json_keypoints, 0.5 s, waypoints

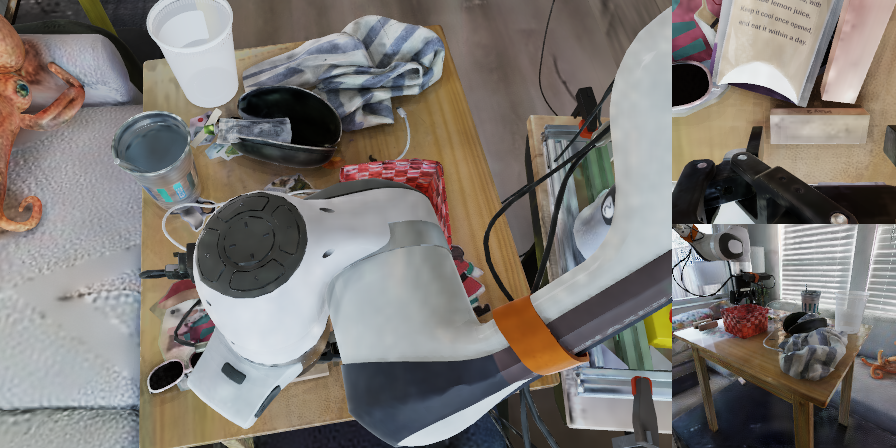R 512 287 28, 0 0 -100, -97 -25 0, 88. Camera 452 415 660, 3 -45 -89, -100 -5 -1
{"arm": {"points": [512.3, 286.8, 148.0, 564.6, 300.4, 27.8, 459.5, 273.6, 28.1]}}

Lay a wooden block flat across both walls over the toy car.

{"arm": {"points": [512.9, 287.6, 129.2, 564.9, 301.1, 9.1, 460.2, 274.5, 9.3]}}
